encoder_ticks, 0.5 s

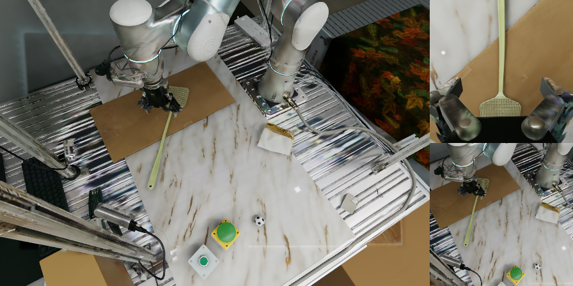R joints 0 -19 8 121 -5 49 -43, 524 -41 110, 0 0 -100, 81 -59 0, 94. Camera 613 514 895, -24 -40 -89, -88 47 2
2044,1833,2140,3426,1995,2607,1553,94

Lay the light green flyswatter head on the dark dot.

done
